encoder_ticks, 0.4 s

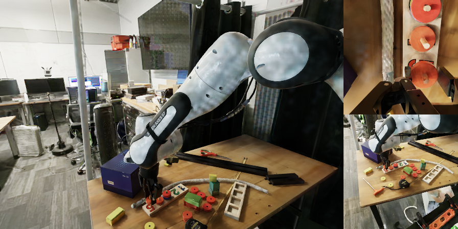R joints 15 36 -5 -106 6 142 -80, 635 126 53, 1 1 -100, -100 5 -1, 36. Camera 136 456 551, 71 -65 -26, -68 -73 -3
2223,2454,1995,847,2120,3659,1133,36

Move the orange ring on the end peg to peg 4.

2214,2393,1981,832,2105,3605,1122,21
